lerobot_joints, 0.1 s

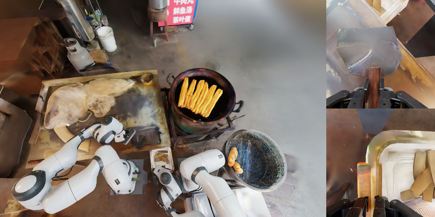R joints 17 -66 141 -160 128 135 -61, -22 -42 25, 13 2 -99, 98 12 13, 12. L joints -54 -70 103 -171 86 119 85, 246 231 183, -6 -24 -97, -82 57 -9, 20. Camera -80 -31 1335, 46 -1 -89, -3 -100 0
{"right_j1.pos": 17.2, "right_j2.pos": -66.3, "right_j3.pos": 141.4, "right_j4.pos": -160.0, "right_j5.pos": 127.7, "right_j6.pos": 134.6, "right_j7.pos": -60.6, "right_grip.pos": 13, "left_j1.pos": -54.3, "left_j2.pos": -69.7, "left_j3.pos": 102.6, "left_j4.pos": -171.4, "left_j5.pos": 86.4, "left_j6.pos": 118.9, "left_j7.pos": 85.3, "left_grip.pos": 22}

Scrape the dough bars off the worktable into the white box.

{"right_j1.pos": 17.2, "right_j2.pos": -66.3, "right_j3.pos": 141.4, "right_j4.pos": -160.1, "right_j5.pos": 127.8, "right_j6.pos": 134.6, "right_j7.pos": -60.7, "right_grip.pos": 0, "left_j1.pos": -46.8, "left_j2.pos": -71.3, "left_j3.pos": 104.9, "left_j4.pos": -168.5, "left_j5.pos": 81.1, "left_j6.pos": 120.3, "left_j7.pos": 89.6, "left_grip.pos": 0}
